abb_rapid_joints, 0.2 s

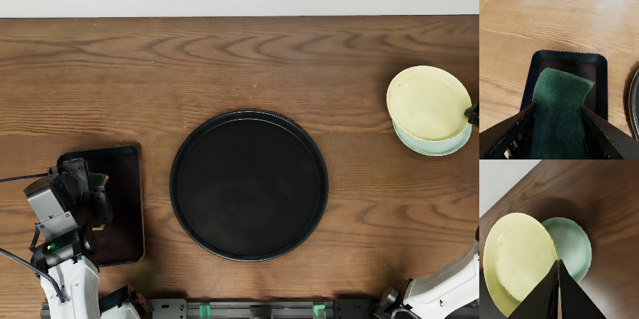R joints -36 113 86 -40 -26 -7, 415 -459 115, 54 15 -83, -28 -89 -35, 3. L joints 26 52 27 -27 4 12, 233 355 104, 57 22 -79, 25 -96 -9, 53. Camera 29 38 894, 34 1 -94, 0 -100 -1
T_ROB_R: MoveAbsJ [-36.5,113.0,86.4,-40.1,-26.4,-6.7], vmax, fine, tool0;
T_ROB_R: g_MoveTo 3.0;
T_ROB_L: MoveAbsJ [25.9,52.4,27.1,-26.7,3.5,12.4], vmax, fine, tool0;
T_ROB_L: g_MoveTo 52.5;

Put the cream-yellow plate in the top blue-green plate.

T_ROB_R: MoveAbsJ [-40.2,120.8,89.6,-37.8,-26.7,-8.0], vmax, fine, tool0;
T_ROB_R: g_MoveTo 0.0;
T_ROB_L: MoveAbsJ [27.9,58.7,17.9,-12.3,2.6,12.4], vmax, fine, tool0;
T_ROB_L: g_MoveTo 13.2;
